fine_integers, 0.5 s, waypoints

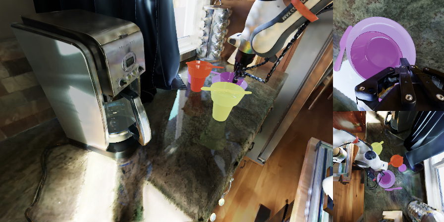R 487 -230 66, 14 -20 -97, -55 80 -24, 1. Camera 267 534 420, 52 -60 -61, -75 -66 2
48658,-23018,6552,-9114,29106,-3614,137

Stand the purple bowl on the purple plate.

49478,-22996,6120,-9018,29078,-3672,0
